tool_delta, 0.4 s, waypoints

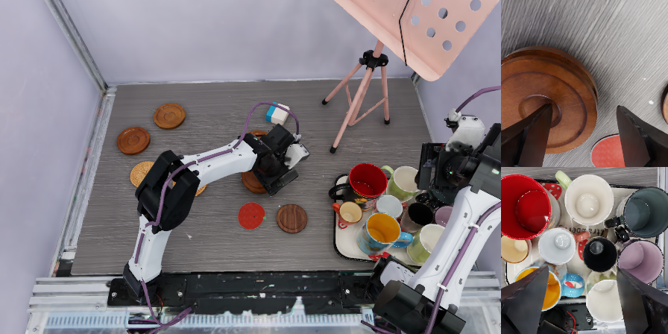R 400 695 368, 5 77 63, 100 -1 -7, 65. L 36 916 478, 30 93 23, 53 4 -85, 62. Camera 951, -2 86 50, 100 2 0

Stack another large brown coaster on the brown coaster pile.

R500500500500500500501 L518454463502503485499
